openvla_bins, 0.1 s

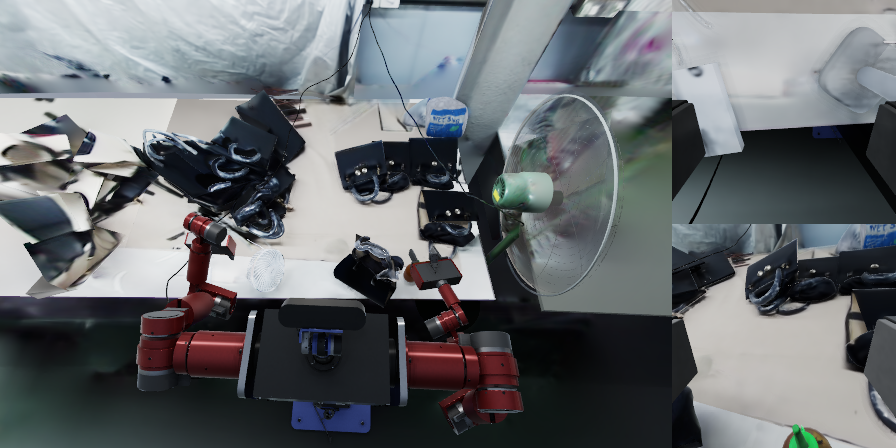R 315 104 1278, -25 -65 72, 97 -11 24, 78. L -432 116 1319, 2 45 89, 100 5 -5, 78. Camera 1424, 0 -46 -89

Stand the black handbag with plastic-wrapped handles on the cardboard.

110 122 124 123 122 117 254 128 128 128 128 128 128 252
